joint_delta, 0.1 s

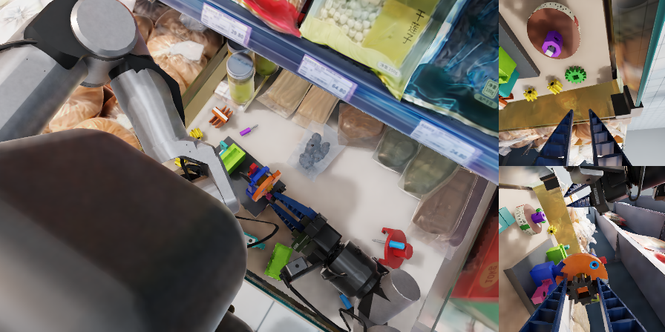R joints -14 -36 31 -63 -143 71 67, 307 -56 104, 18 98 0, 25 -4 97, 38. L joints -89 28 -101 -123 73 97 77, 219 159 106, 15 47 -87, -96 29 -1, 20. Camera 112 -112 886, 28 18 -94, 54 -84 0

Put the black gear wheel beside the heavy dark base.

R494509504504501492504462 L500500500500500500500499
